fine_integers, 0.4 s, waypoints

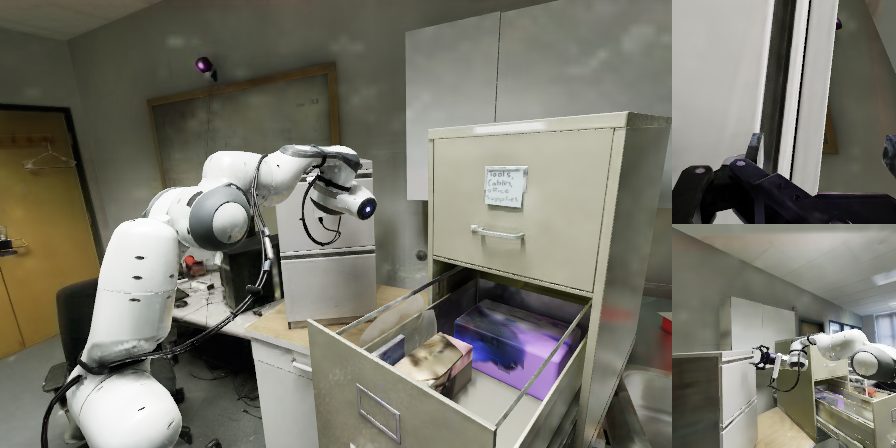R 784 135 651, 54 81 23, -28 -9 96, 88. Camera -172 -552 744, 81 54 -23, 54 -84 -6
78400,13531,65112,3284,16221,19368,8760

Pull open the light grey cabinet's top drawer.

78782,14598,66599,3913,16003,19822,8756
